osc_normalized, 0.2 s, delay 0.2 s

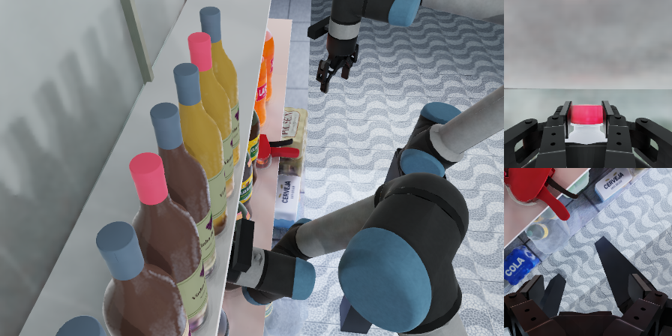R 322 -348 308, -1 -1 -100, -64 -77 2, 85. L 661 247 360, 93 4 36, 4 -100 0, 30. Camera 447 626 982, 8 -68 -73, -99 -11 0

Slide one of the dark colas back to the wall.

[0.000, 0.000, 0.000, 0.000, 0.000, 0.000, -1.00, 0.032, -0.006, 0.001, 0.000, 0.000, -0.006, 1.00]
